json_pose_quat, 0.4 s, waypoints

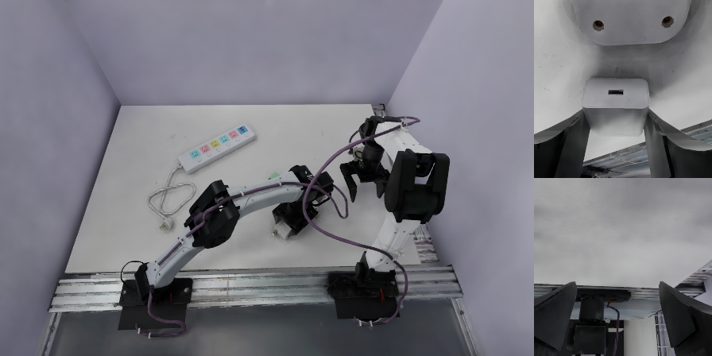R 266 -349 76, -22 -3 -97, 12 -99 0, 87. L 182 -84 25, -1 2 -100, -74 -67 0, 54. Camera -123 -1 857, 51 -3 -86, -3 -100 2
{"right": {"position": [0.266, -0.349, 0.076], "rotation": [0.009, 0.992, 0.062, -0.112], "gripper": 0.087}, "left": {"position": [0.182, -0.084, 0.025], "rotation": [0.004, -0.914, 0.406, 0.010], "gripper": 0.054}}

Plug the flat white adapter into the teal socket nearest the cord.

{"left": {"position": [0.205, -0.070, 0.091], "rotation": [-0.099, -0.923, 0.370, -0.045], "gripper": 0.013}}
